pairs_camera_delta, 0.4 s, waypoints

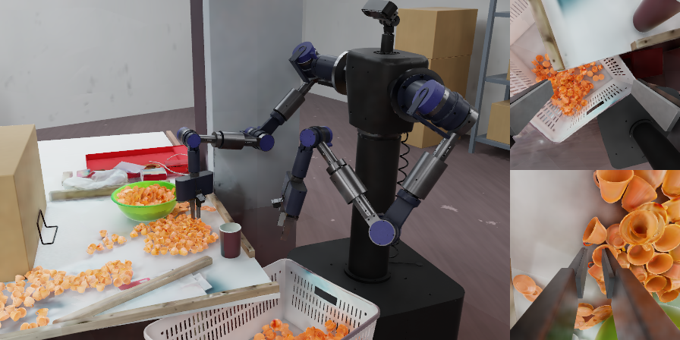R -233 180 2081, -1 94 33, -77 21 -60, 15. L 87 186 1671, -24 92 32, -8 -35 93, 90. Camera 913, 0 -94 -34

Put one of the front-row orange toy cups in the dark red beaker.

R: position x=+0 y=+0 z=+0 rotation rx=-0.1 ry=+0.1 rz=+0.2 grip=-15 | L: position x=+0 y=+0 z=+0 rotation rx=+0.0 ry=-0.1 rz=+0.0
